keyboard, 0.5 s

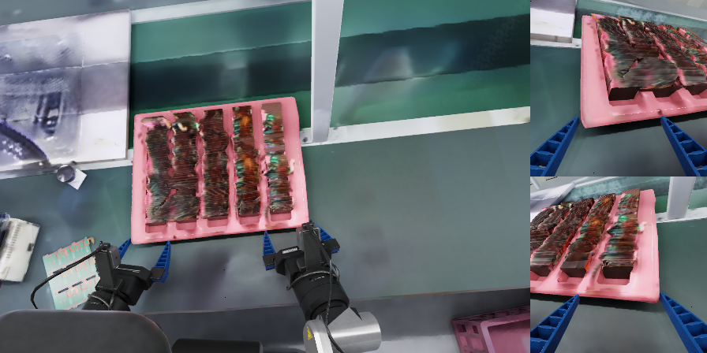R -33 937 164, -33 55 77, 94 21 25, 101. L -360 941 137, 21 48 85, 97 -22 -12, 101. Camera 987, -9 95 30, 100 9 0

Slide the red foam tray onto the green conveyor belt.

R> a3 r2 w25 i1 e1 L> a2 r1 w25 q1
